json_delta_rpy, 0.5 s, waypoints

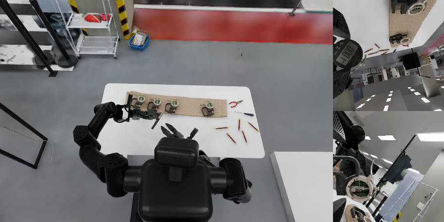R 404 72 190, 62 75 23, 58 -25 -77, 96. L 461 97 174, 5 -97 -23, -21 -24 95, 56. Camera -153 37 1304, 50 0 -86, 2 -100 1

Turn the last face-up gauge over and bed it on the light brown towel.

{"right": {"position": {"x": -3.2, "y": -8.5, "z": 10.9}, "rotation": {"roll": 6.6, "pitch": 4.0, "yaw": -3.5}}, "left": {"position": {"x": 5.7, "y": -15.9, "z": 24.6}, "rotation": {"roll": -8.0, "pitch": 9.8, "yaw": 6.2}, "grip": 0.15}}
